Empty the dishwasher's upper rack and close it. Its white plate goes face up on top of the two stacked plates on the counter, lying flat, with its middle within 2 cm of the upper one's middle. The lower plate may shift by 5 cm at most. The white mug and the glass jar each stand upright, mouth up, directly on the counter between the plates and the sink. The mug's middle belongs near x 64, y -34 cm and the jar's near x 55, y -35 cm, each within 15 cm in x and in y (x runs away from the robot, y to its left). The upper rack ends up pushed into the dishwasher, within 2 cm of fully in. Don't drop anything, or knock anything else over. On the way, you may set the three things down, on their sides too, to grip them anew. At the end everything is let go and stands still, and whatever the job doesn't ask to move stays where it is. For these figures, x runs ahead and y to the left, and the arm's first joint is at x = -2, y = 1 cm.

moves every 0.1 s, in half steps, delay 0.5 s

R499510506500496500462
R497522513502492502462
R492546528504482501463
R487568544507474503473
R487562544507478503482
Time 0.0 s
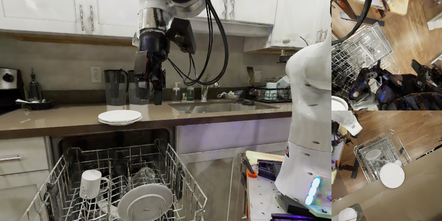C512 R491515356498596473471473408083e602407352

R486570548509476502491
R485574552509472504500
R484580559511468506500
R487560546509476504500
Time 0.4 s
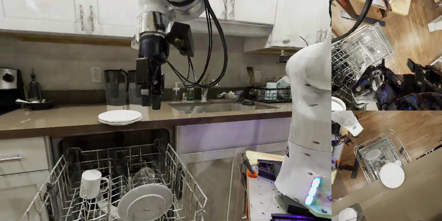C512 R491517357499596473475474407059e600407352

R488564548509474502500
R484566550509472504500
R482574559511468504500
R484558548509476504500
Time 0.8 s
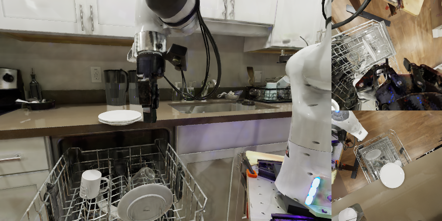C512 R489528362501597476487476404044e592407354

R484562548509476502500
R480566551509474504500
R477574556509470504500
R478586552509472502495
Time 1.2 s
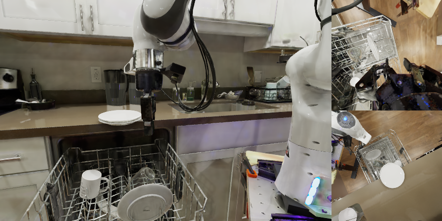C512 R488538368502598480500480402044e583408356

R481594547507476503495
R482592539507480503500
R484568530504484501500
R484558520502490502500
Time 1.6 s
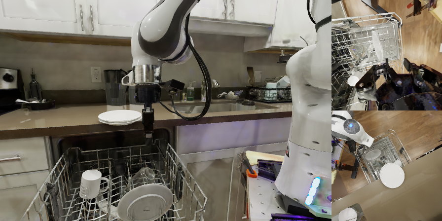C512 R487547373503599484512483402044e575409359

R485548515502492502500
R484542512501494504500
R487538507
R487532505
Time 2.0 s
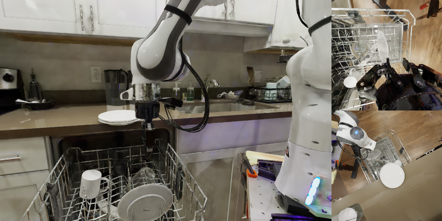C512 R486560378504599487522486403039e564413361

R487526505
R487522505
R486520503
R486520503
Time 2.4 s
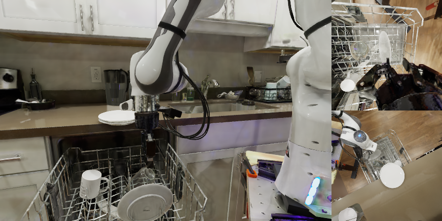C512 R486568379505599488525487404039e558416363

R486520503
R486514503
R487510505
R487504505
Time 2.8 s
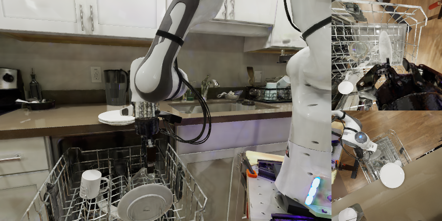C512 R486572379505599489526488404039e554418363

R487502505
R487500505
R487500505
R491500504
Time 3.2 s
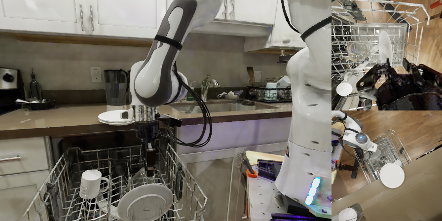C512 R486575379505599489526488404039e552419364

R495502503
hold
hold
hold
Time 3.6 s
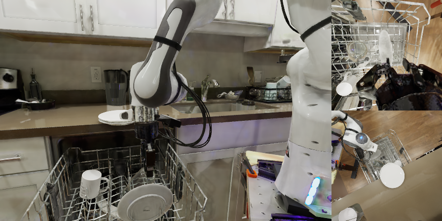C512 R485575379504599488526488404039e552419364

hold
hold
hold
R500510498
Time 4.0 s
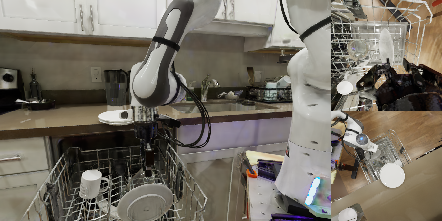C512 R485575379503599488526487404039e551420364

R499522496
R501544494
R501556494
R501560494
R499546496
R498538498
R496530499
R496526499
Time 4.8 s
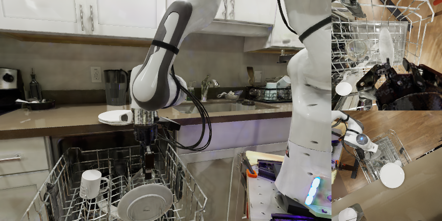C512 R485578378503599488526488404039e549421365

R498522498
R500522498
R500516498
R500516498
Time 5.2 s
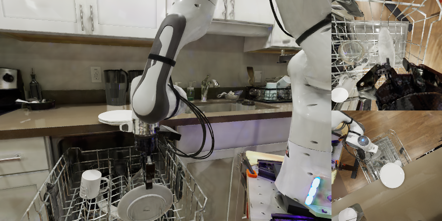C512 R485585378504599488526487404039e544425366

R498518498
R498514500
R498510500
R498506500
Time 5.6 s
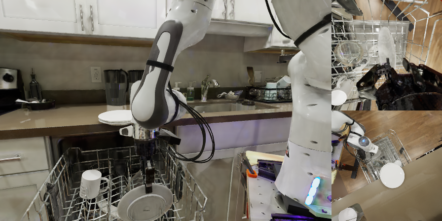C512 R485589377503599488526487404039e542428367

R500502500500500500460
R500502500500500500460
R500500500500500500462
R500500500500500500471
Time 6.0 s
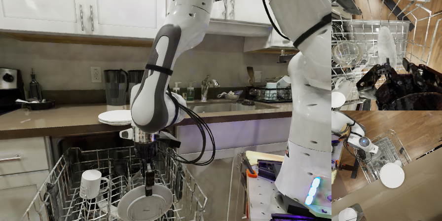C512 R485591377503599488526487404039e540429367

R500500500500500500480
R500500500500500500489
R502500500500500500492
R502500500500500500492
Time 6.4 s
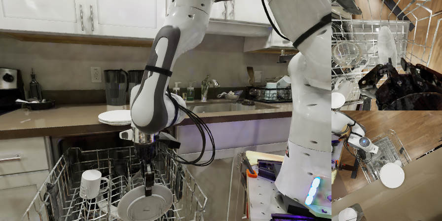C512 R485591377503599488526487404024e540429368

R502500500500500500492
hold
hold
hold
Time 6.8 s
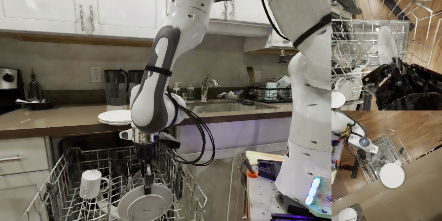C512 R485591377503599488526488404007e540429367

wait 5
R502494498
R503486495
R504466491
R505446487
R507412484504500501492
R506380482508500500492
R509350484517502503492
R512332487525502503492
R513326493532504507492
R511324504537504511492
R505332522542506514492
R505342532546506515492
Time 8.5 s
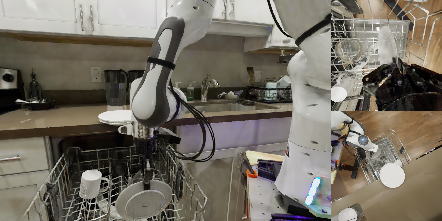C512 R484584376502599490527490404008e545425365

R505356534548508514492
R503366532550508514492
R499370535550506516492
R495370536553506517492
